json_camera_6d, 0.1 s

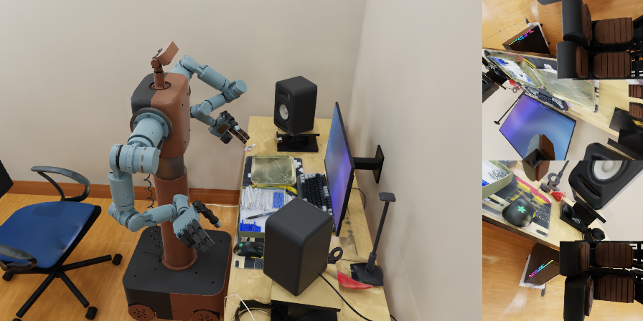R -106 283 1592, 76 58 31, 10 -57 82, 145, tips -79 -43 124, -126 -204 92, -101 -217 86, -14 -82 62, 5 -92 53. L -12 -136 2237, 56 56 -62, 34 52 78, 120, tips -78 56 118, -108 192 103, -81 201 100, -12 82 59, 8 92 54. Camera 1272, 0 -83 -56
{"right": {"position": [-0.106, 0.283, 1.592], "rotation": [-0.645, 0.589, 0.487, 0.101, -0.566, 0.819], "gripper": 0.145, "thumb": [-0.079, -0.043, 0.124], "index": [-0.126, -0.204, 0.092], "middle": [-0.101, -0.217, 0.086], "ring": [-0.014, -0.082, 0.062], "little": [0.005, -0.092, 0.053]}, "left": {"position": [-0.012, -0.136, 2.237], "rotation": [-0.757, 0.646, -0.101, 0.342, 0.523, 0.781], "gripper": 0.120, "thumb": [-0.078, 0.056, 0.118], "index": [-0.108, 0.192, 0.103], "middle": [-0.081, 0.201, 0.100], "ring": [-0.012, 0.082, 0.059], "little": [0.008, 0.092, 0.054]}}

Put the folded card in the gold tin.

{"right": {"position": [-0.106, 0.283, 1.592], "rotation": [-0.645, 0.588, 0.487, 0.101, -0.567, 0.818], "gripper": 0.145, "thumb": [-0.079, -0.043, 0.124], "index": [-0.126, -0.204, 0.092], "middle": [-0.101, -0.217, 0.086], "ring": [-0.014, -0.082, 0.062], "little": [0.005, -0.092, 0.053]}, "left": {"position": [-0.050, -0.124, 2.255], "rotation": [-0.849, 0.487, -0.205, 0.157, 0.603, 0.783], "gripper": 0.090, "thumb": [-0.077, 0.062, 0.115], "index": [-0.097, 0.172, 0.112], "middle": [-0.072, 0.182, 0.109], "ring": [-0.012, 0.082, 0.059], "little": [0.008, 0.092, 0.054]}}
